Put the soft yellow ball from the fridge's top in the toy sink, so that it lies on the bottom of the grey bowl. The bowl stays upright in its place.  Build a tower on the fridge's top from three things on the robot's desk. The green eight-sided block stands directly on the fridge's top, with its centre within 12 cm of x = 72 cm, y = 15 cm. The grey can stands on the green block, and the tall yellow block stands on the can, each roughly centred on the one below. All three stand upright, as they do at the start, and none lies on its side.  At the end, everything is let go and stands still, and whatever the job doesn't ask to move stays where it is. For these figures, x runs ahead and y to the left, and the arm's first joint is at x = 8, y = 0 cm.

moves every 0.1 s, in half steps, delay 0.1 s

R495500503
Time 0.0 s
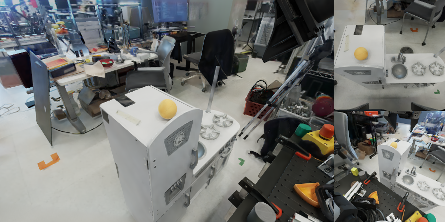C535 R566531352448567553572501569073

R480502509499498498500
R456506520497494497500
R428518535495492495500
R401536540492488492500
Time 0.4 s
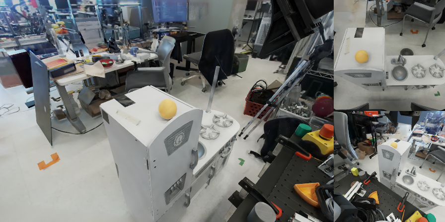C535 R561530355447566553572501570073

R382552539491484490500
R369564538491484490500
R361574536494482491500
R357588531494482491500
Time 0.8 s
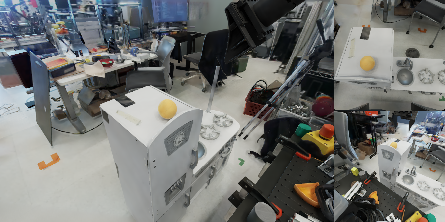C535 R544536361447571546566501575073

R359598522494484491500
R367606512495484489500
R383608503496484491500
R404600498496488491500
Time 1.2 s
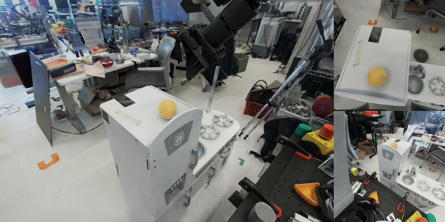C535 R521550365446574539559501581073

R429586498496490493500
R452564498498494494500
R475540498
R489528499
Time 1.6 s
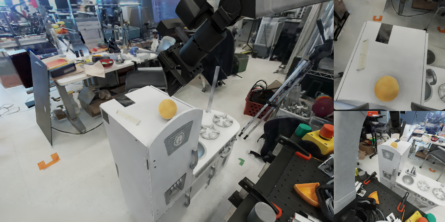C535 R510561364446576535555501584073

R494522500
R496524499
R496524499
R498526499498498494500
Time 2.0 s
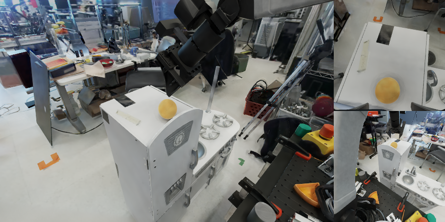C535 R509561364445576535555501584073

R498524499498498494500
R501522498498498494500
R501514498
R501504498
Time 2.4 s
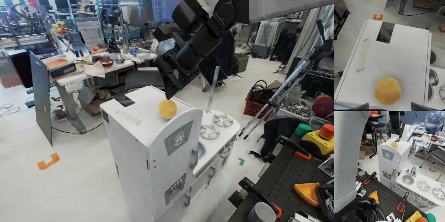C535 R509564364446577534554500584073

hold
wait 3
R491512504
R480526509
R471546514497500497500
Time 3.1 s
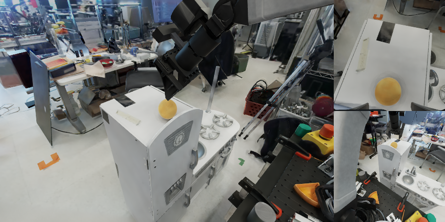C535 R508564365446577535554500584073

R471558514497500495500
R474556511497500495500
R485536506
R492526502
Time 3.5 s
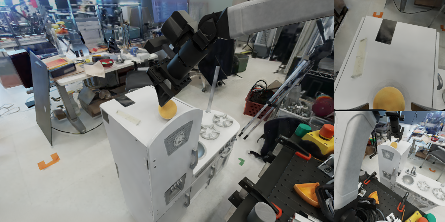C535 R503573367448578533553500585073

R496520501498500499500
R496524501497500497500
R494528502
R498526501
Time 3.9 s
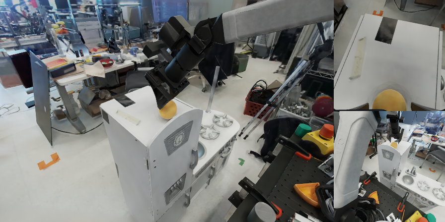C535 R502575368448579533553500585073

R501524498
R501522498497500497500
R501524498
R501526498497500495500
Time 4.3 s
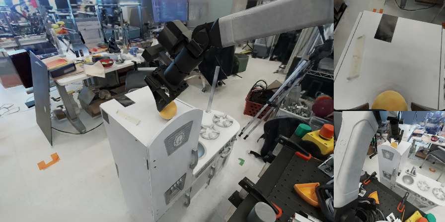C535 R502577368449580533553500585073

R501522498
R501516498
R503510497
R503508497
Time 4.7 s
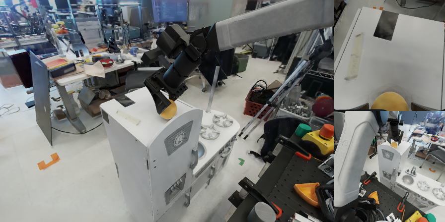C535 R502579368450580532553499585073

R503508497
R503508497
R503508497
R503508497
R503506497
hold
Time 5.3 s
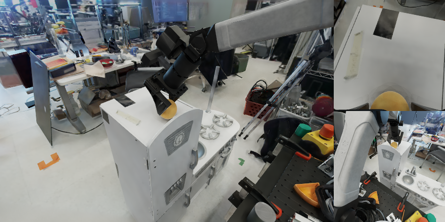C535 R502580368451581532553499585073

hold
hold
R500500500500500500460
R500500500500500500460
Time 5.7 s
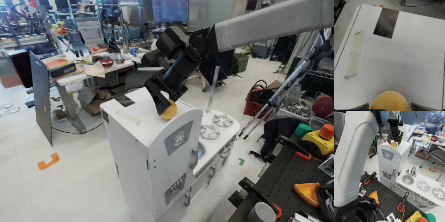C535 R502580368451581532553499585066

R500500500500500500460
R500500500498500501460
R497474503502500506460
R494448508505500511460
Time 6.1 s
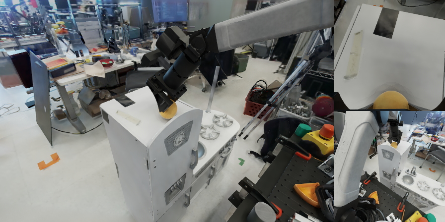C535 R502580367451581532553499585052

R504406522511504518490
R514368538515508525490
R535368555515514525490
R553384569514518523490
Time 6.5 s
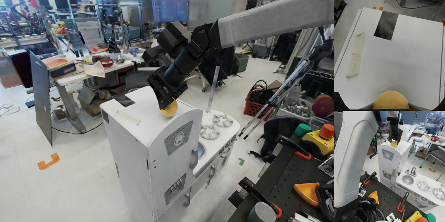C535 R503575368449579533554499584052

R568418578511522518490
R557454562507518511490
R557470553504516507490
R559468551504516507490
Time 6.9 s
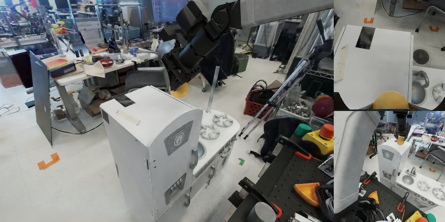C535 R513567379449576541562499578052

R566460555506518509490
R549450547509516512490
R554444558510518514490
R557446562512518513490
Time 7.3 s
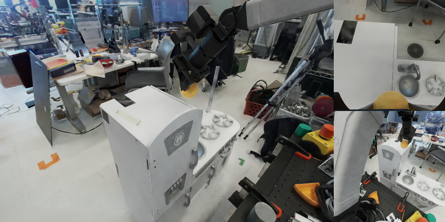C535 R522569384454577543568499574052

R566452563509520512490
R557456551509516510490
R555468552509516510490
R555480552509516510490
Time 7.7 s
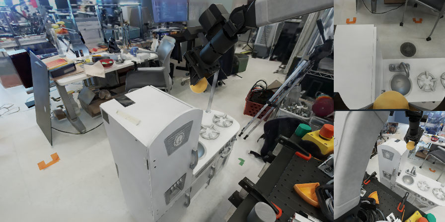C535 R533569394458577548575499566052

R560488557509518510490
R547482546511514510490
R541496545511512512490
R531514540511510512490
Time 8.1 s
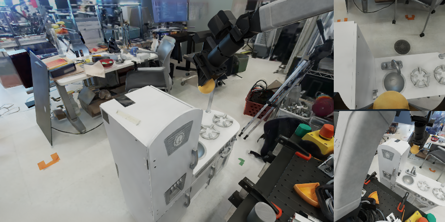C535 R542573399462577551580499561052

R529532540511510510490
R517520535511508510490
R510534532511506510490
R507558527508504508490
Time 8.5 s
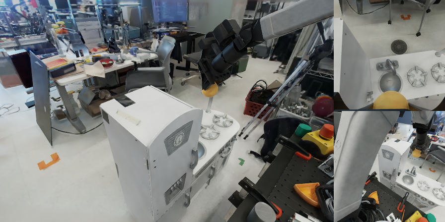C535 R545578402462575554581499558052

R507586519505504505490
R508578514
R506574515503502505490
R501566520506502507490
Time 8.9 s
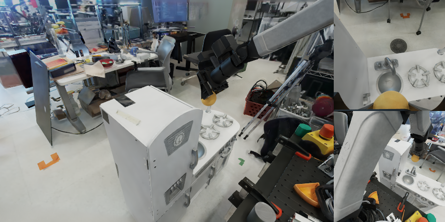C535 R546591402463576554582499558052

R500570523508502508490
R501560518508502506490
R503568512506502507490
R502568514506502507490
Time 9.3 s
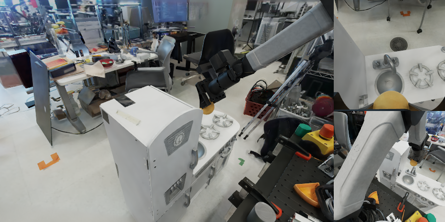C535 R546604403463576554582499557052

R500576516506502507490
R502562514506502507490
R503564512505502505490
R500564516506502507490
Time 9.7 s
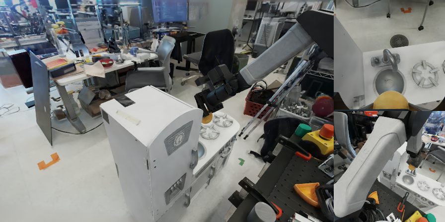C535 R546615403463576554582499557052

R499572519508502508490
R498560517506502507490
R497556521508502506490
R491548529511502510490
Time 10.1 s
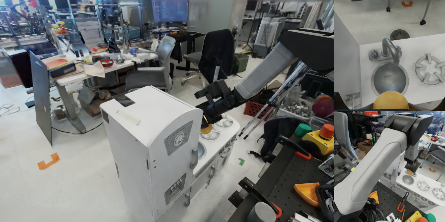C535 R548631400464578552582499557052

R487552536513502511490
R490542532511502510490
R494550526508502508490
R494554526508502508490
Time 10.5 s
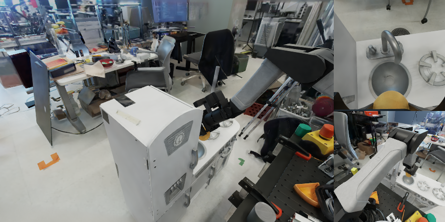C535 R547641401463576553582499557052

R491562529508502508490
R494550524508502508490
R497552521508502506490
R496556524508502508490
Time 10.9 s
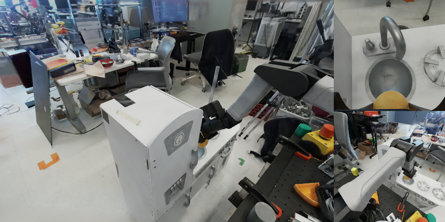C535 R547654401463576553582499557052

R490564532511502510490
R492546527508502508490
R494548526508502508490
R490550532511502510490
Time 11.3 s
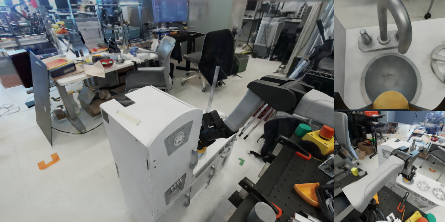C535 R547666402463575554582499557052

R482554542514502513490
R492536531511502510490
R494530524511502510490
R493522529511502510490
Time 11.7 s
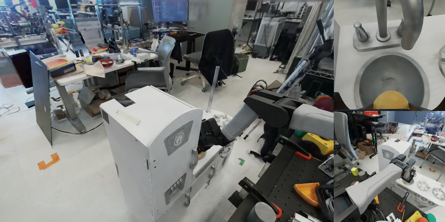C535 R545675405461572557582499557052

R488520534513502511490
R492522527511502510490
R497520521508502508490
R497514521508502508490
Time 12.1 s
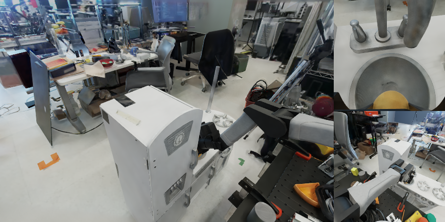C535 R543680407459568560582499557052

R497508521508502508490
R497504521508502508490
R497504521508502508490
R497506521508502508490
